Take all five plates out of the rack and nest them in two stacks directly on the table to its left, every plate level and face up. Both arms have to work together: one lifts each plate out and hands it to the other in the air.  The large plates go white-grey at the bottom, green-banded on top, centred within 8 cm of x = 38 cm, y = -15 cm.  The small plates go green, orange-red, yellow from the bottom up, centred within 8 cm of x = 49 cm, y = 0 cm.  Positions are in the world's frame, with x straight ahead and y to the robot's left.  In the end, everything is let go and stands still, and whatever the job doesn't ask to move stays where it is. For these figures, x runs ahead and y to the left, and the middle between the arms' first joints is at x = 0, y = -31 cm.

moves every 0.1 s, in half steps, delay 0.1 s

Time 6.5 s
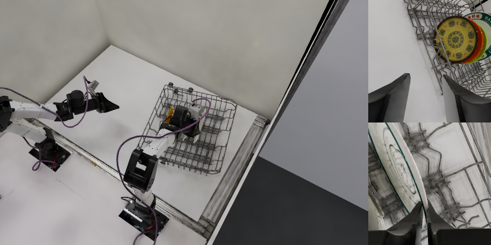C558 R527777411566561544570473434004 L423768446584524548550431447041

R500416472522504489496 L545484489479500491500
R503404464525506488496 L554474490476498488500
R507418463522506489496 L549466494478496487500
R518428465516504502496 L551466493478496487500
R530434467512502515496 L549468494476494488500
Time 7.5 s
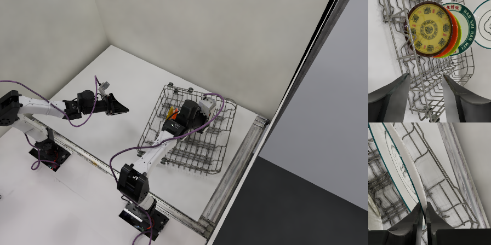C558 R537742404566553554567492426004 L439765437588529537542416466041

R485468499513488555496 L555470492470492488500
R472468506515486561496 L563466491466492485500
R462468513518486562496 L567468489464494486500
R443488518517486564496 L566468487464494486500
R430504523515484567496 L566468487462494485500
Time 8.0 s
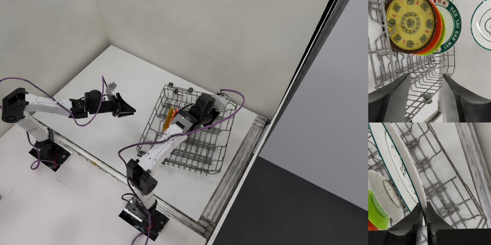C558 R538733403549563560568516428004 L449762433590530532537409483041

R416526533514484570496 L567468485462496485500
R409538537514484570496 L567468485462496485500
R407546543514486568496 L565470485462496485500
R407548547514488563496 L563470484464498486500
R422542541511490551496 L548474490472498488500
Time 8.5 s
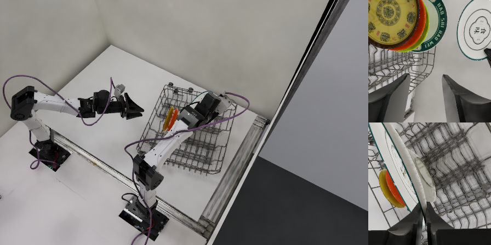C558 R527738409523571567562542434004 L460759430591530527530405503041

R424550541508488548496 L544476491474498489500
R432542541510490543496 L540478493477498490500
R441540540509490539496 L541478495479500489500
R444538539509490535496 L538480494481500490500
R455526533509492529496 L529482497486500492500
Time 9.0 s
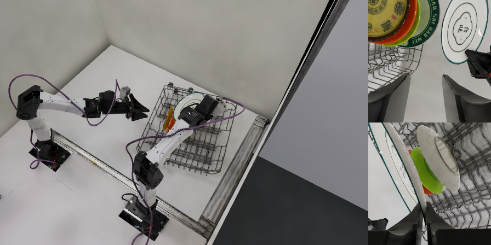C558 R517745413506573568553555436004 L465758428592530524527405516041

R460522529508492527496 L528480500488500492500
R461518526510492526496 L528478500490500491500
R461518526510492526496 L530478499490500491500
R460522524508490527496 L528480500491500493500
R460518524508490525496 L528480500490500491500
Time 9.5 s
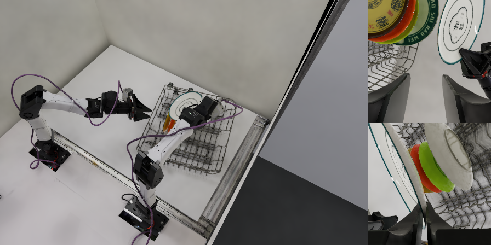C558 R514748415500572570548561437004 L468758427593530522525406521041

R460516524508490525496 L528478500490500491500
R462518523508490525496 L526482501491500493500
R466518518504492522496 L523480499493500492500
R472516515505492517496 L520480501497500493500
R473512513504492516496 L516480502497500493500
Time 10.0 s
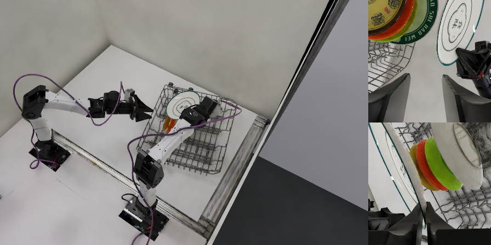C558 R512749417495570571545565439004 L470757427593530521524406525041

R473510513504492516496 L516480502500500494500
R474510510503492514496 L516480502500500494500
R474510510503492514496 L514482503
R476512509502492512496 L509488501
R483508507502494510496 L504494500
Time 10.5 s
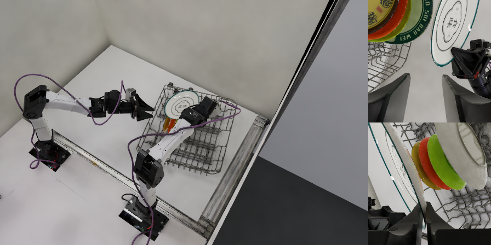C558 R510750418491570571544567440004 L472755427594528521522406526041

R491502504502498506496
hold
R500496500 L500496500
R501496497
R501496497
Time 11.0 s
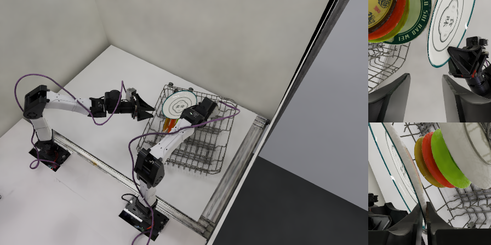C558 R508751419488569572542569441004 L472755427594527521522406526041

R501496497
R501496497
R501496497
R501496497
R501496497
R501496497
R501496497
R501496497
R501496497
R501496497
R501496497
R501496497
R501496497 L513504501
R501496497 L529510504
R501496497 L550514506
L562520510
L563522512
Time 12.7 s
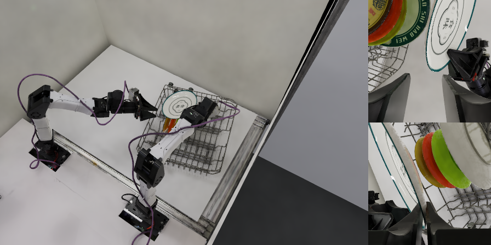C558 R508751419488568572542569441004 L478756427594527520522406526041

L561518513
L547510512
L533506508499500498500
L517506506500500500460
L508506503500500500460
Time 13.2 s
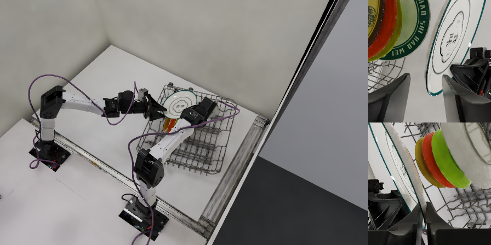C558 R508751419488569572542569441004 L486759429594526520521406525029

L506504504500500500472
L503508503
L503508503
L503508503
R499498503500498500520 L503508503
R499498503500498500520 L501508504
R497498503500498500518 L501506504
